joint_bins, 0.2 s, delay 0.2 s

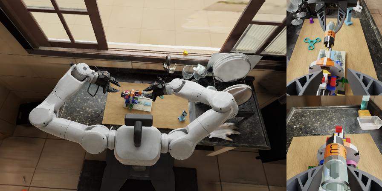R joints 42 -44 -62 -113 90 -9 32, 375 -16 200, 6 86 -50, 100 -9 -2, 29. L joints -36 -15 33 -103 -64 14 -70, 367 161 270, -1 -79 -61, -100 1 0, 43. Camera -178 -25 1209, 47 2 -88, 6 -100 1

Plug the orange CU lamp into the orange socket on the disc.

124 129 127 129 125 123 126 0 128 128 128 128 128 128 128 123
